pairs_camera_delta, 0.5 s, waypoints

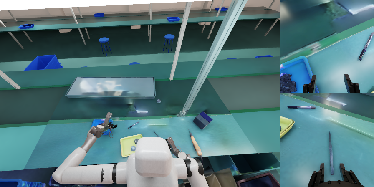R 229 482 1150, -49 -19 85, 81 -45 36, 35. L -276 320 1175, 28 5 96, 92 28 -28, 63. Camera 1219, -3 -66 -75

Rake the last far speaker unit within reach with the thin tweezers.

R: position x=-1 y=+11 z=+20 rotation rx=+0.1 ry=-0.7 rz=-0.5 grip=-1 | L: position x=+0 y=+0 z=+0 rotation rx=-0.1 ry=+0.0 rz=+0.0 grip=-1
